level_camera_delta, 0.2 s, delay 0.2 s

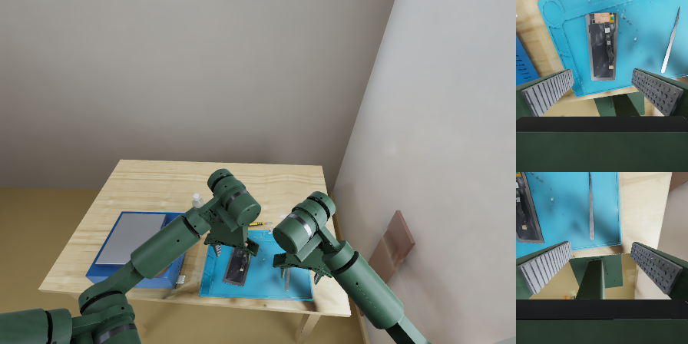R 117 719 288, 0 100 0, 98 0 -18, 85. L -77 719 350, 0 100 0, 97 0 -24, 85. Base. Camera 829, 0 71 71, 100 0 0

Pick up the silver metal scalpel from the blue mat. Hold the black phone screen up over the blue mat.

R500500500 L500500500500500500500 B520499500
